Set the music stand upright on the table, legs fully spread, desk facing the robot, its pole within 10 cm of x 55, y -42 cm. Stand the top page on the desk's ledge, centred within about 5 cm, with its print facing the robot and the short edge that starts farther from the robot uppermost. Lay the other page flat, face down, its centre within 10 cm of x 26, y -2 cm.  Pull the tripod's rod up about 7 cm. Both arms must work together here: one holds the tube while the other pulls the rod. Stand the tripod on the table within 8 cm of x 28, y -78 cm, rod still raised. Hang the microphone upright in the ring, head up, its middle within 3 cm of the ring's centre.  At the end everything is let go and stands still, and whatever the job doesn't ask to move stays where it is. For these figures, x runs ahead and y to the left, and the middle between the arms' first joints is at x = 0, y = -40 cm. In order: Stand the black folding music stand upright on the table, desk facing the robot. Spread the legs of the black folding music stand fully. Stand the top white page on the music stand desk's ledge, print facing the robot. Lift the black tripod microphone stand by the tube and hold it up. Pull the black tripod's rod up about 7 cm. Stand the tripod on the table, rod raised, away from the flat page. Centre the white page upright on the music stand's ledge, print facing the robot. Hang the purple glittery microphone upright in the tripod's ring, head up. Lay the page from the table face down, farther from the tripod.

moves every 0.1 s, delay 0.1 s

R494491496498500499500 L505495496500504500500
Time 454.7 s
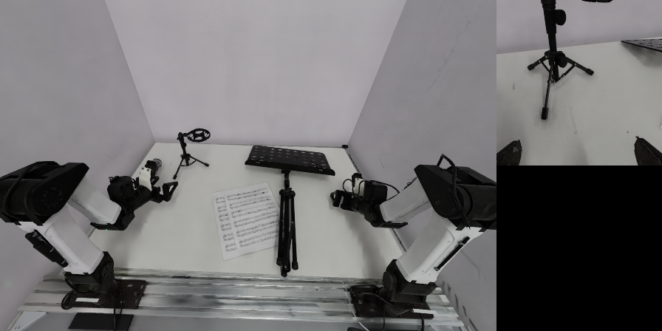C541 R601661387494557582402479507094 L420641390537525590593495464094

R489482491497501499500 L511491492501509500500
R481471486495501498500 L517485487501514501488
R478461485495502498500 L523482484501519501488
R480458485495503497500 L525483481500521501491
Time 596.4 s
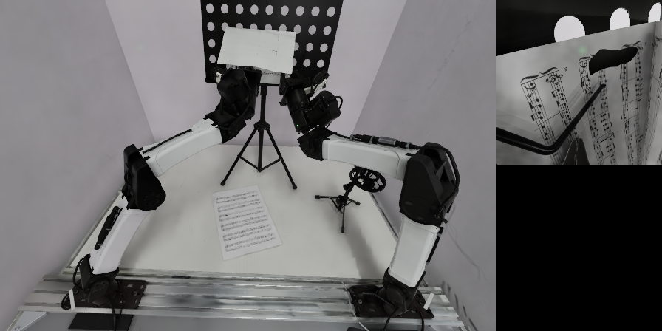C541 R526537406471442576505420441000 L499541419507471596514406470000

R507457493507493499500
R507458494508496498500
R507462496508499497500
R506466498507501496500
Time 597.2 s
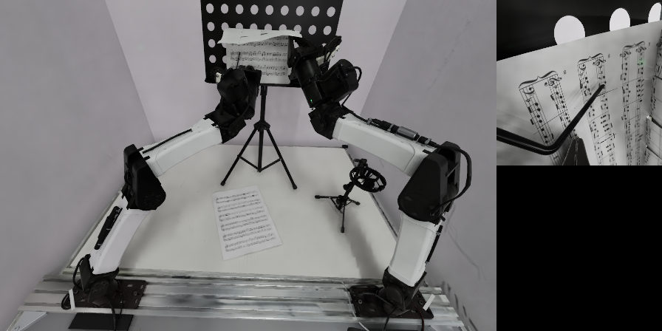C541 R528517406464435567502427431000 L499541419507471596514406470000

R500488513505506491500
R501489513505508491500
R501489514506510491500
R502491515506511490500
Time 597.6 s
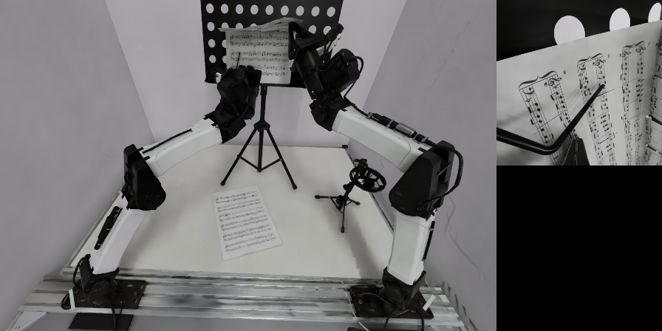C541 R527513409463435566492431428000 L499541419507471596514406470000

R503491516507512490500
R504492516506512489500
R504491516507513490500
R504494515506512490500
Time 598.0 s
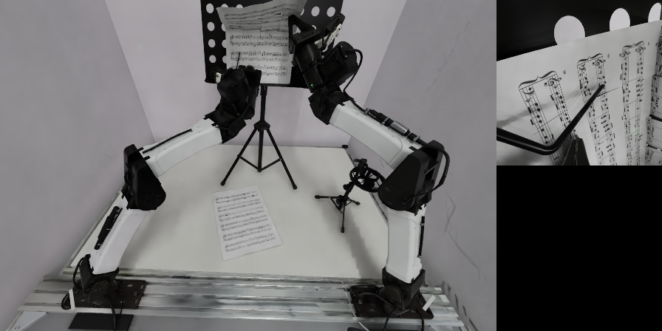C541 R528510412464434566479437425000 L499541418507471595514406470000

R504496515505511491500
R503501515504510492500
R504502515503509493500
R504503514503508493500
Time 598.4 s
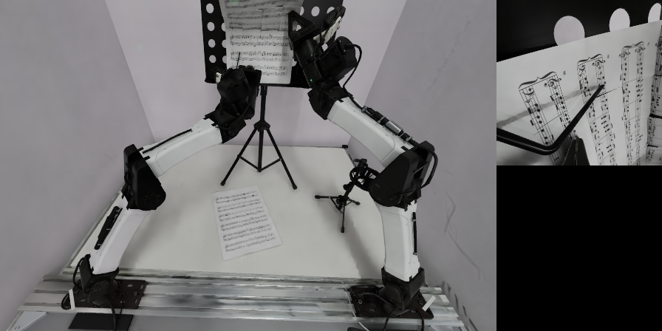C541 R528510416464435567469441426000 L499541418507471595514406470000

R504503513503507494500
R505503512503507495500
R505502512503507495500
R505502511503507495500
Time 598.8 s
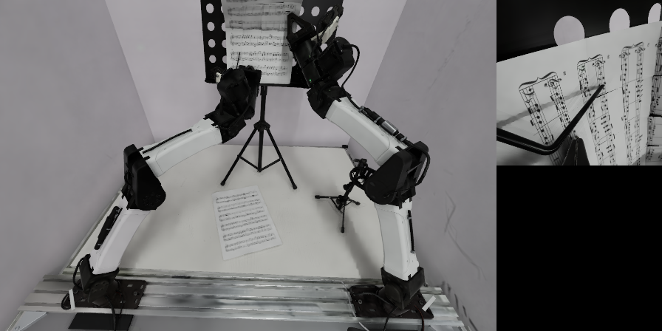C541 R528511418464436568463443426000 L499541418507471595514406470000

R505502511503507495500
R505501509503505497500
R505500506502504498500
R504499504502503499500
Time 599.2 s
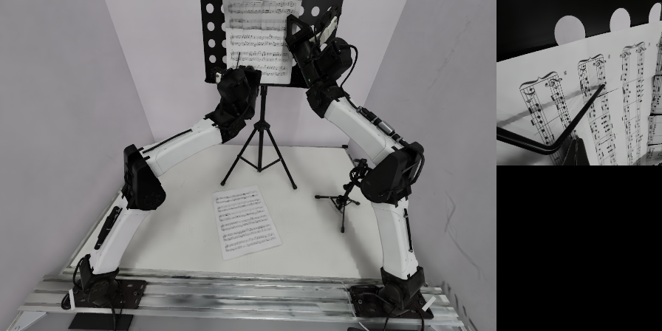C541 R528511420464436568458446427000 L499541419507471596514406470000

R505499503
R505498502
R505498502
R505498502
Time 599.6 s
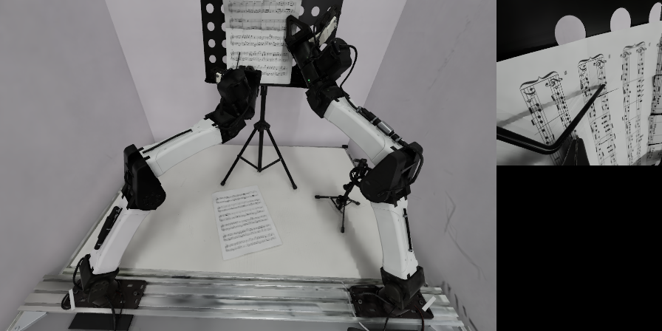C541 R528512421464436568457447427000 L499541419507471596514406471000

R504498501
R502499500
hold
R501498498
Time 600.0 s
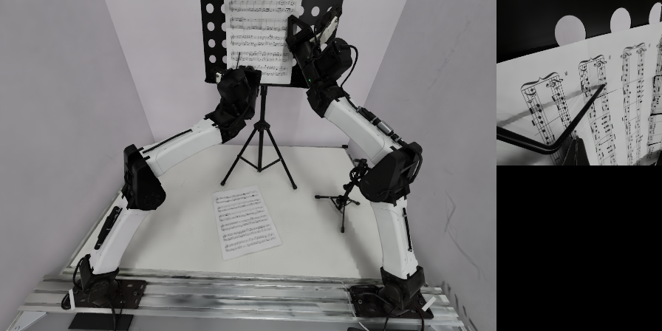C541 R529511421465436568456447428000 L499541419507471596514406471000

R500498499
hold
hold
hold
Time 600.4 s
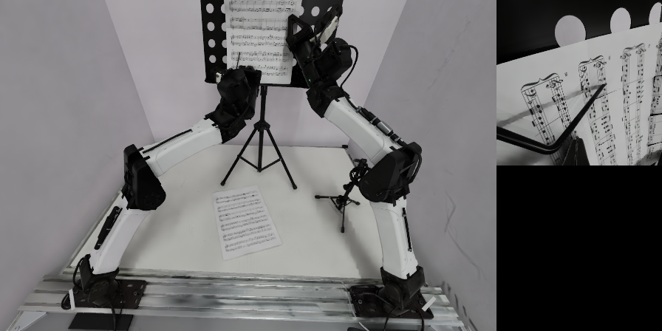C541 R529511421465436568456447427000 L499541419507471596514406471000

hold
hold
hold
hold
hold
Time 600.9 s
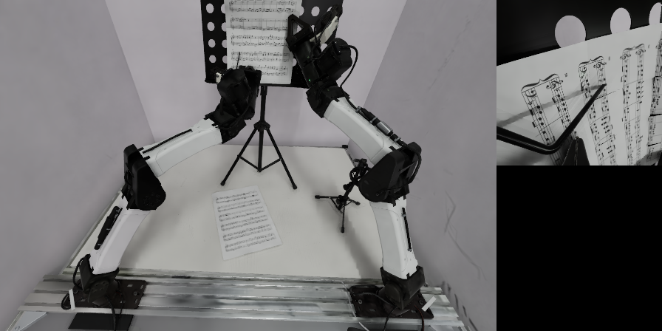C541 R529511421465435568456448427000 L499541419507471596514406471000

hold
hold
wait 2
L500502495
L499503490
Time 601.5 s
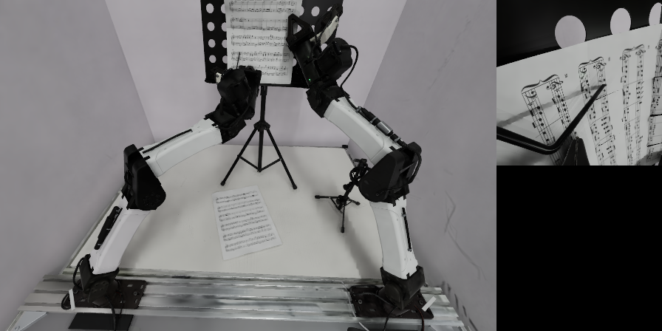C541 R529511421465435568456448427000 L499542419507471596514405471000

L498503485
L496498481
L494496478503499498500
L492496478503499497500
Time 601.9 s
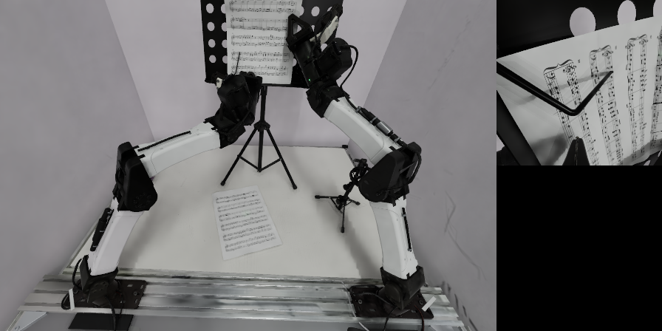C541 R529511421465435568456448427000 L500545414508473596516405472000

L490501474502499497500
L489504471502499497500
L484505469504500500514
L481502469506500501506
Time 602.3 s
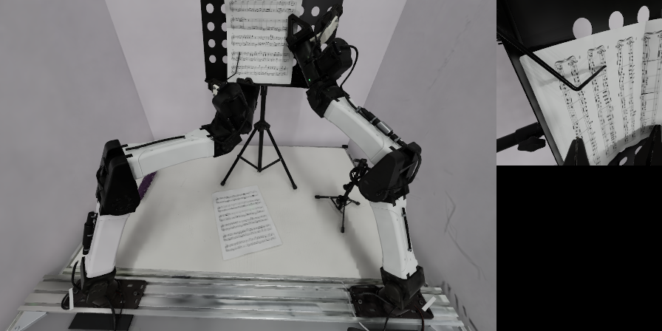C541 R529511421465435568456448427000 L497548405509473596516405472001

L473496476511502506509
L469491482516504510500
L468488486519507514511
L468485490522509516507
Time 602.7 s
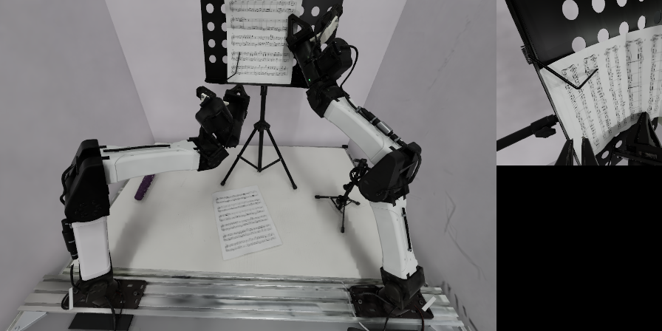C541 R529511421465435568456448427000 L487550397515465593525411462014

L468485491523510518512
L471486489523511519508
L475488487523512521512
L477489486523513521508
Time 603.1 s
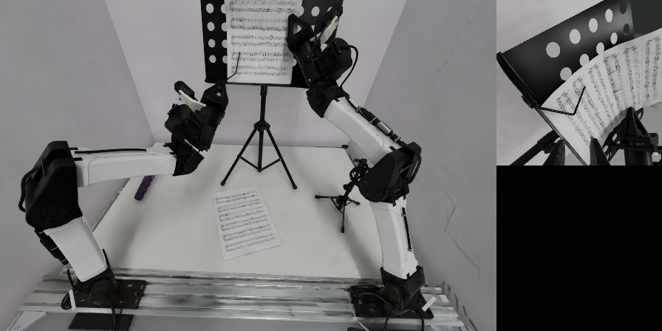C541 R529511421465435568456448427000 L474547394527452584536425445027

L479490487523513522512
L481492488522513523507
L487491492522513523510
L492490496521513523506
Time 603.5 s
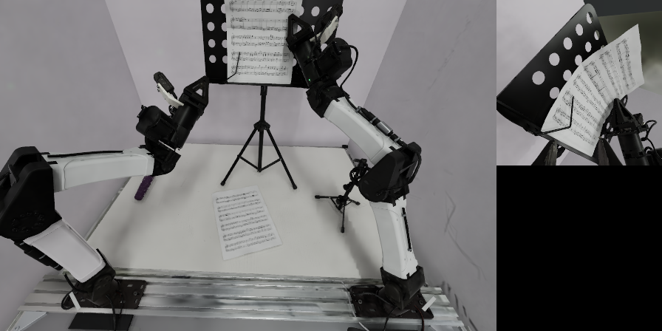C541 R529511421465435568456448427000 L465543392541444572543442431038

L496489501520513524508
L499489505519513524505
L499484507520513523508
L499485510520512524505
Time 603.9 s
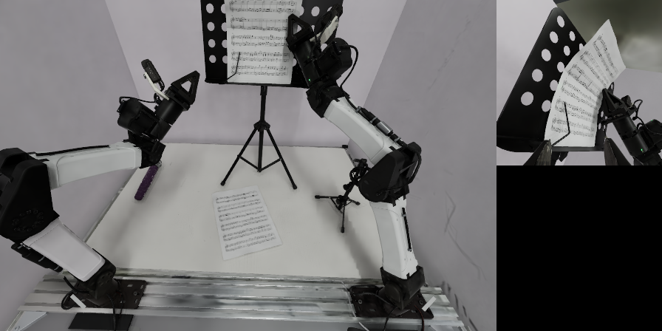C541 R529511421465435568456448427000 L460536392559440554546470416049

L500493514517512524507
L499497516516511525505
L500500515512510521505
L501503514509508518500
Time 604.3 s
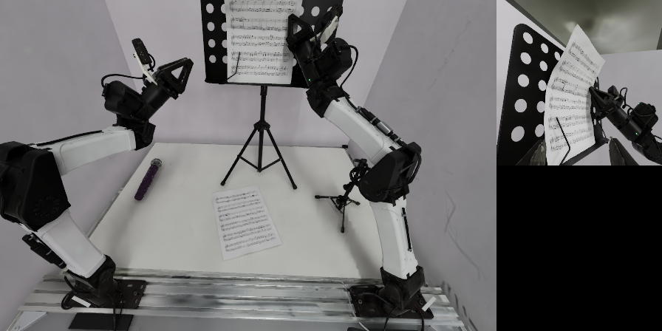C541 R529511421465435568456448427000 L458530393574444537542496409055

L503510513503506512500
L504513514499503508500
L502514516496501505500
L501512517496500503500
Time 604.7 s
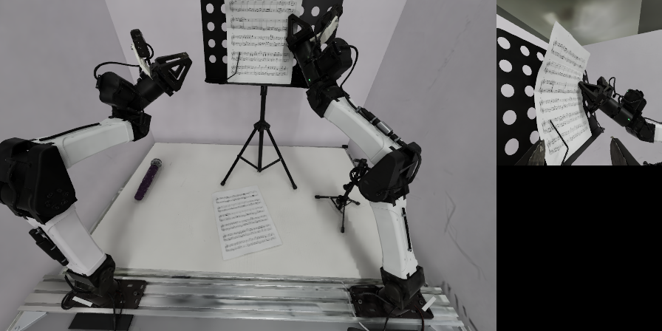C541 R529511421465435568456448427000 L459530392580448531538504408055

L500511518495500502500
L499510518495499502500
L499510517495499501500
L498507512496499501500
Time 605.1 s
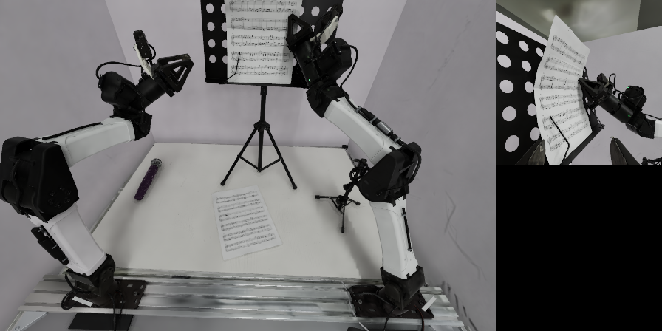C541 R529511421465435568456448427000 L459533395581450532538502408055

L499502505
L499498500
L500497498
L500498498
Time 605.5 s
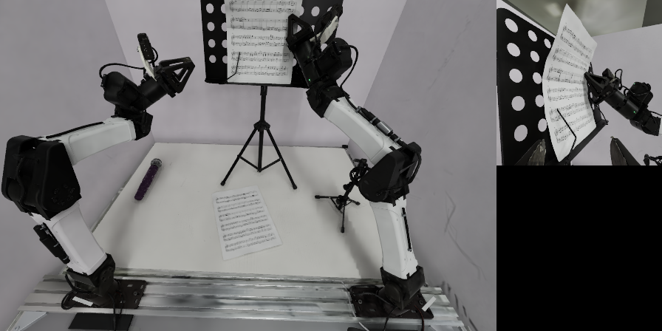C541 R529511421465435568456447427000 L459534397581451534539500408055

L500498498
L500498498
L500498498
L500498498
L500498498
L500498498
L500499499
R501500502498501499500 L500498498
R501500503496502499500 L500499499
R502500505494503498500
R502500506493505497500 L500499499
R502502508493506496500 L500499499
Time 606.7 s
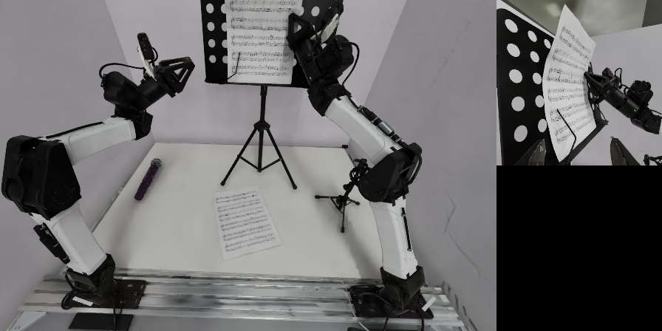C541 R530510421465437570455446429000 L459534397581451534539500408055

R501504509493506495500
R500507509494505496500
R499508508495503496500
R498508506496502497500
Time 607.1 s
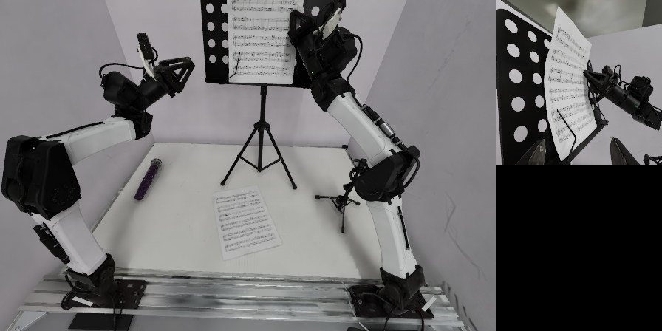C541 R531510423467442574451443434000 L459534397581451534539500408055

R498505503498502498500
R500502501
hold
hold
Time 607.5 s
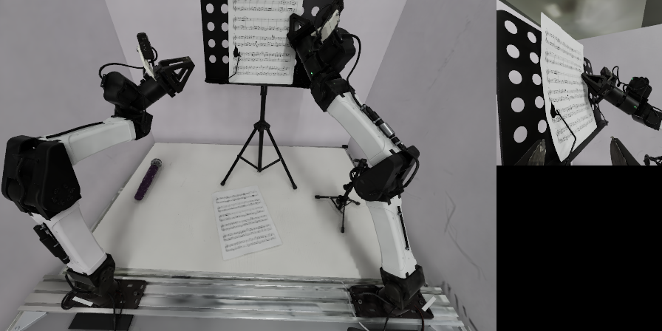C541 R531511424467443576450442435000 L459533397581451533539501408055

hold
hold
hold
hold
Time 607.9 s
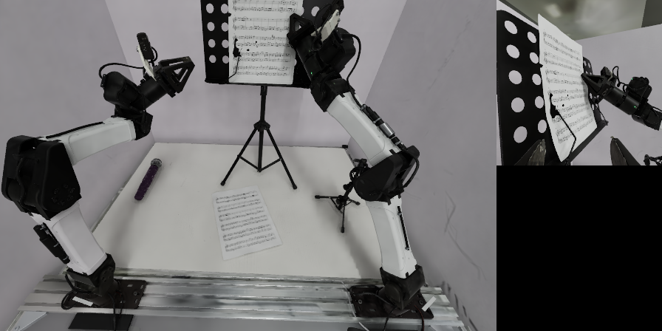C541 R531511424468443576449443436000 L459533397581451533539501408055

L505501499498497500495
L510502499497493501495
L519504499493486503486
L527507499489481504489
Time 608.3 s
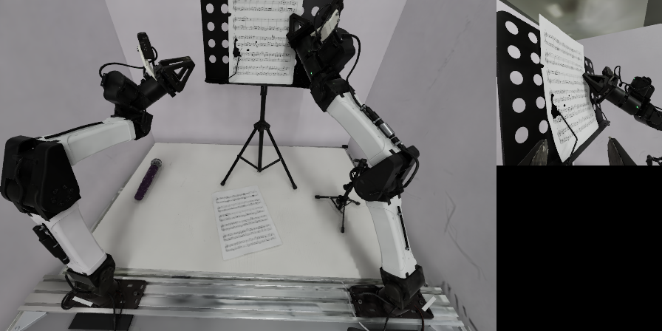C541 R530511424467444576449443436000 L461532396580451536542501409048

L530513502486476505482
R500498499 L530520509484472506488
R501498499 L528529517481470508482
R501498498 L527535521480468509488
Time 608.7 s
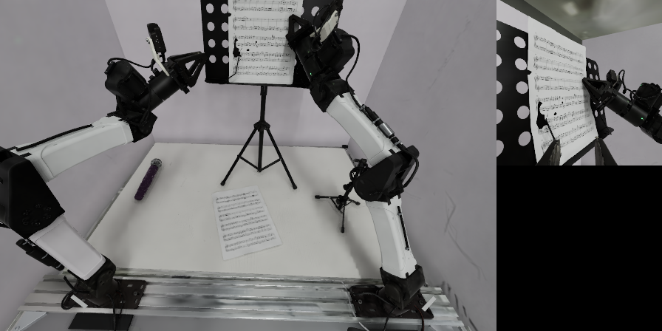C541 R530511424467444576449443436000 L474531391571458556559493420023

R501498499 L529533523480468510484
R501498499 L529523522483468509490
R501498499 L531517527486470509491
R501498499 L533524534486472509500
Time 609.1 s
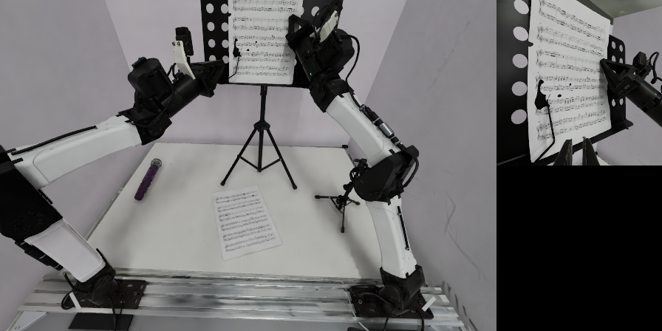C541 R530511424467444576449443436000 L484531393559467574574486435008

R501498499 L534532538486475510500
R501498499 L534534538486478510495
R501497499 L534528534488480509500
R501498499 L525521525491485507500
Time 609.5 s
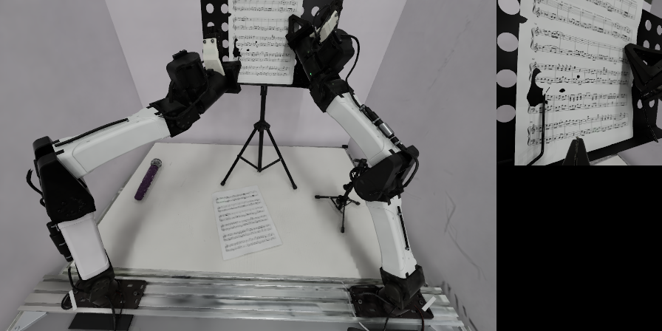C541 R530511424467444576449443436000 L496536403543479588587484453000

R501498499 L519520521493489506500
L513521520494493506500
L512516520496495505500
L513516520497498505500
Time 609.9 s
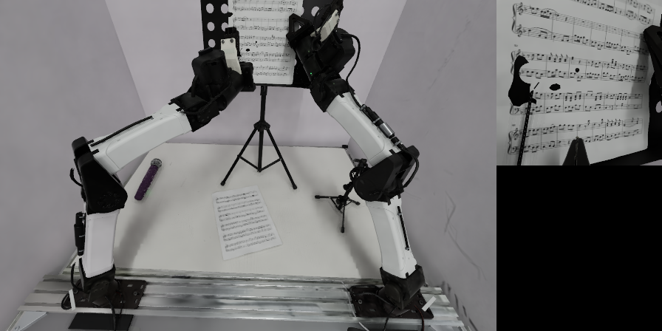C541 R530511424467444576449443436000 L501537409536483592591484461000

L511518518497499505500
L508518516497499505500
R500499500 L505516514498499504500
R500498499 L503512514499500503500
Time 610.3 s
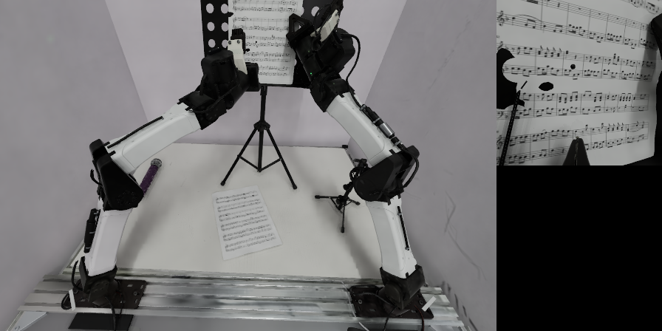C541 R531510423468443576449443435000 L504539412536485592591485462000

R500498500 L502512513499500503500
R498501502 L502511514499500503500
R497505505 L504512514499501503500
R495509508497500498500 L505512513499501503500
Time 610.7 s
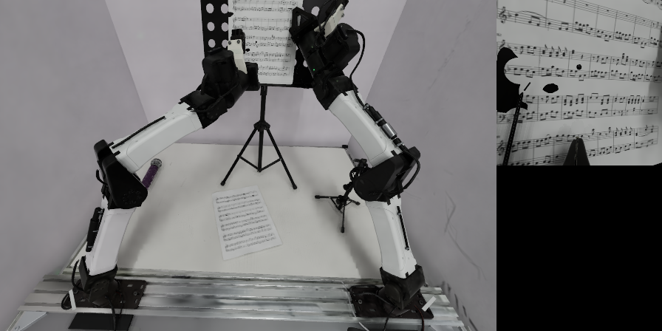C541 R532506421468441574450444434000 L503539415534485593592485464000

R494513510496500498500 L506514513498501503500
R493514510496500498500 L507514513498502504500
R494514510497500498500 L506513510498502503500
R494513509497500498500 L506514508498502503500
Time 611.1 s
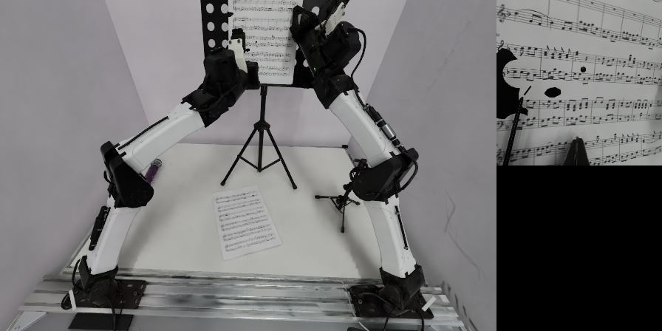C541 R532506421468441574450444434000 L503539417534485593592485464000

R494512509497500498500 L505513503498502503500
R495512509497500498500 L505511498498502503500
R495511508498500498500 L504510492498502503500
R497505503 L501507486499502503500
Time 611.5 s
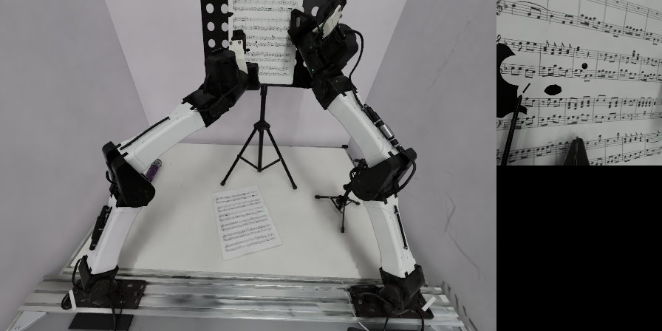C541 R530510424467444576449443436000 L504543418534488593593486465000

L495495477
R502496497 L491489475
R502496497 L491483474503501498500
R502496497 L493481476504501497500
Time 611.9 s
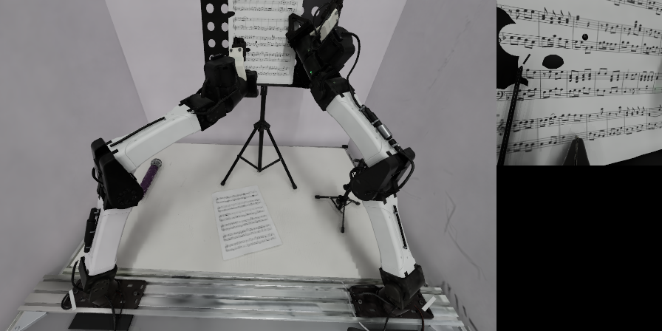C541 R530511424467444576449443436000 L502544413535491593592488464000

R502496497 L494485480503501498500
R502495497 L495490484503501498500
R502495497 L496494486
R502495497 L497494486
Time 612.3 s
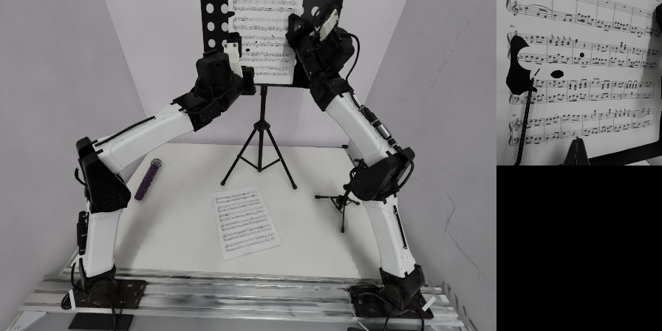C541 R530511424467444576449443436000 L500542409535489593592487463000

R502495497 L497492485
R502496497 L497491485
R502497498 L497491487
R501498499 L498492490
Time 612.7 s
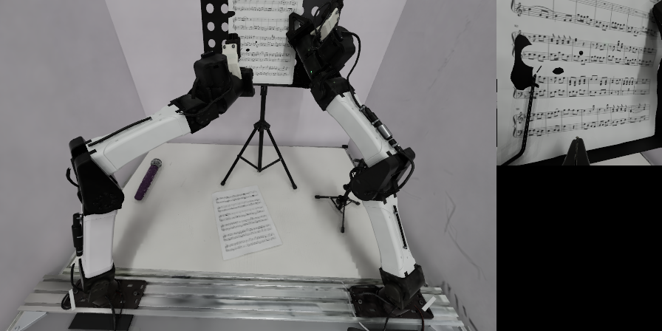C541 R530510424467444576448443436000 L499541407536488593592487463000

R501498499 L499494493
R501498499 L500497494
L500497494
L500496494
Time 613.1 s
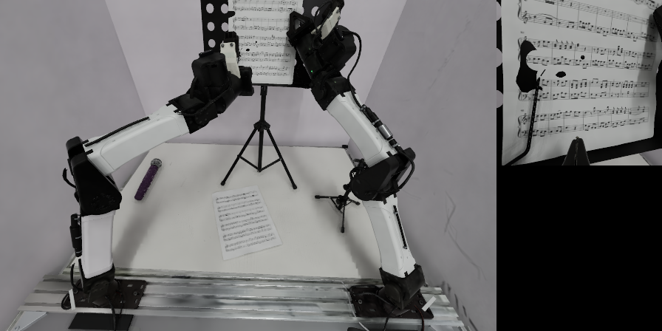C541 R530510423467443576449443436000 L499541406535488593592487463000

L500495496
L499496498
hold
hold
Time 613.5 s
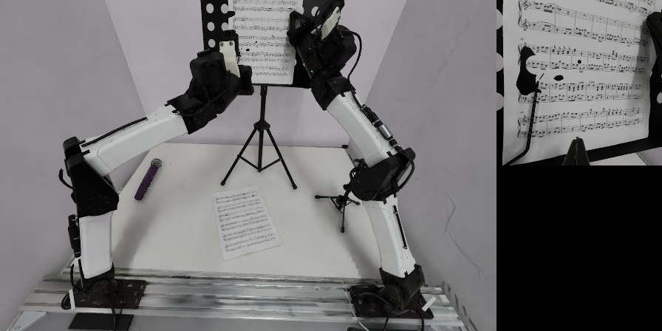C541 R531509423468443576449443435000 L499539405535486592592487463000

L501503501
R500502501 L501503501
R500502501 L500502501
R499502501 L501502501
R499502501 L500502501
R499502501 L500502501
R499502501 L501502501
L501502501
L501502501
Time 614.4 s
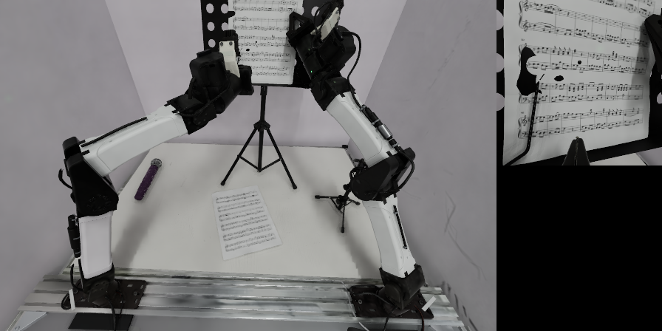C541 R530511424467444576448443436000 L499539405535486592592487463000

R501497498 L501502501
R502496497 L500502501
R502496497 L501502501
R501497495 L501502501
R501498493 L501502500
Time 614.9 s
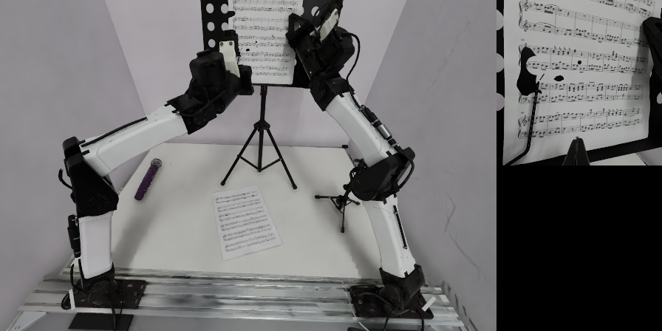C541 R530511424467444576448443436000 L499539405535486592592487463000

R502499490
R502499487
R505499478
R507497471
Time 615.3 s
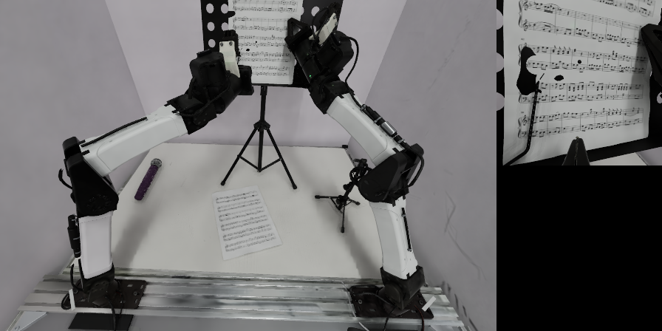C541 R529514423466446577448443437000 L499539405535486593592487463000

R507494473503500502500
R510489473504500503500
R509488474505500503500
R507494476503500502500
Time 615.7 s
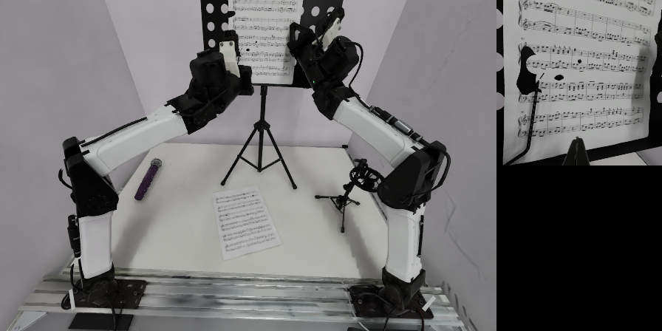C541 R531517417466447577448442437000 L499539405535486593592487463000

R506492478503500502500
R506489479504500502500
R506490481504500502500
R505493483503501501500
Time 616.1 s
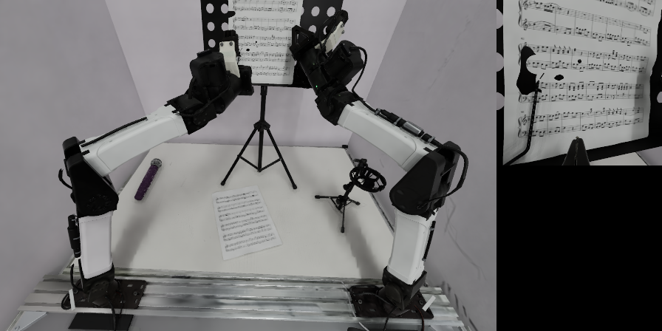C541 R532517413466446577449442436000 L499539405535486593592487463000

R505494483
R504494483
R505492485
R504491488
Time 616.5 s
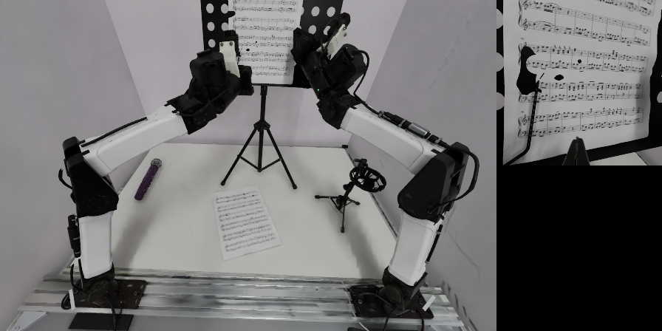C541 R533517410466445577448443436000 L499539405535486593592487463000

R504491490
R502493493
R501494493
R501493493
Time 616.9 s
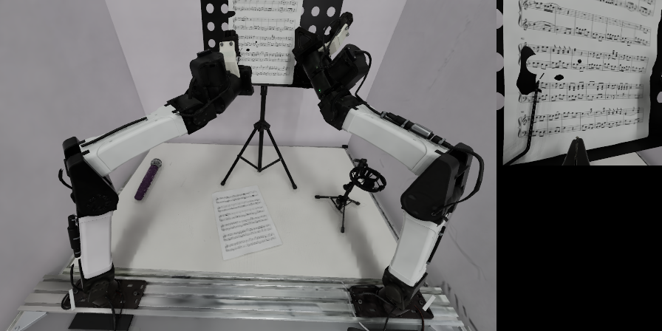C541 R533517409467445576448443436000 L499539405535486593592487463000

R501493493
R501494494
R502495495
R501497498
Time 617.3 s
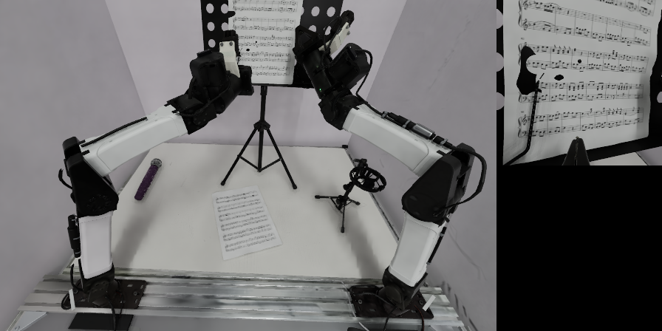C541 R533515408467443576449444435000 L499539405535486593592487463000

hold
R499502502
R499503502
R499502502
R499502502
R499502502
R499502502
R499502502
R499502502
R501507492499499496514 L492501492498500504514
R504511482498498493507 L483501483496500507510
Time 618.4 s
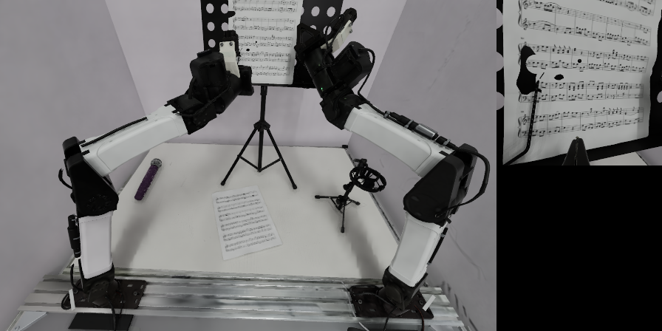C541 R533517407467445576448443436005 L499541405536489593592488463006

R507516471497498488513 L472501473494500511524
R511509459499497486500 L462492464495500511514
R512505453500496485506 L457486459495501511510
R508503465500497488500 L468488469497501508500
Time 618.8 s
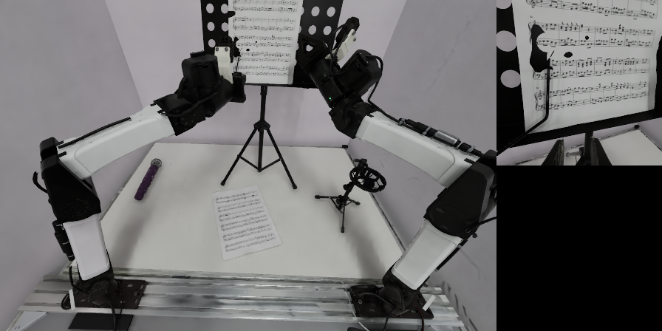C541 R538520396460450577443448437014 L489541396536498593593495464025

R505511472498497486510 L470504478494500509510
R502521478496497484510 L472522486491500510510
R501533478493496480507 L469537489488499511507
R501525483495497484500 L475526491491500508500
